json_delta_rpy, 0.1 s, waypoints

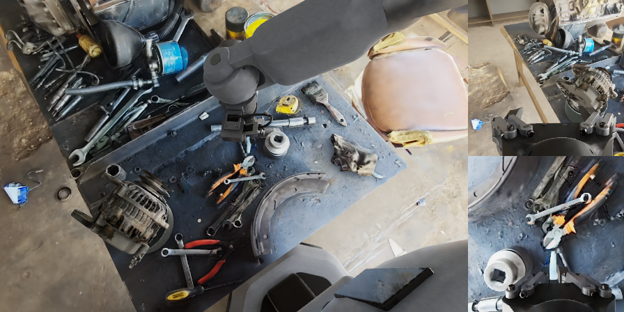R 452 -88 36, -9 -11 -99, 61 78 -14, 13. L 296 451 276, 77 -31 -56, -38 -93 0, 90. Camera 211 124 766, 30 -20 -93, -55 -83 1

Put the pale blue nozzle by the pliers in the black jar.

{"right": {"position": {"x": 9.9, "y": 6.5, "z": 57.3}, "rotation": {"roll": -0.1, "pitch": -0.5, "yaw": 0.4}, "grip": 0.00}}
